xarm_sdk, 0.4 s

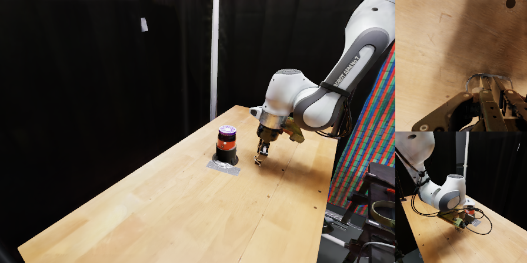R 552 55 14, 11 3 -99, -38 92 -1, 10. Camera 350 671 473, 56 -68 -48, -77 -63 0
arm.set_servo_cartesian([552.4, 55.2, 13.8, -179.2, 6.7, -157.5])
arm.set_gripper_position(101)

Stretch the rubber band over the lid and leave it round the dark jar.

arm.set_servo_cartesian([549.0, 57.5, 10.6, -179.9, 6.7, -158.4])
arm.set_gripper_position(350)
